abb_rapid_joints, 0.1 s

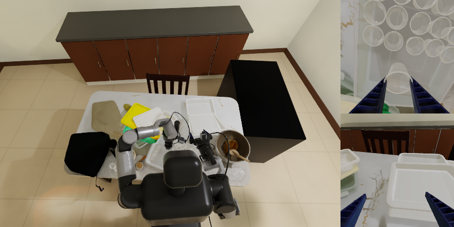R joints 11 -19 6 -136 -10 39 -80, 438 -210 173, 96 16 -25, 16 -99 -2, 103. L joints -101 34 -88 -85 100 75 118, 361 12 117, -6 -3 -100, -98 19 6, 41. Camera -88 31 1330, 52 -4 -85, -7 -100 0
T_ROB_R: MoveAbsJ [10.7,-19.3,5.9,-135.5,-9.7,39.0,-80.3], vmax, fine, tool0;
T_ROB_R: g_MoveTo 103.4;
T_ROB_L: MoveAbsJ [-101.0,34.2,-88.0,-85.1,99.6,74.5,118.0], vmax, fine, tool0;
T_ROB_L: g_MoveTo 40.6;

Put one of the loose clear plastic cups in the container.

T_ROB_L: MoveAbsJ [-104.4,30.9,-90.6,-80.3,100.6,73.7,124.8], vmax, fine, tool0;
T_ROB_L: g_MoveTo 39.4;
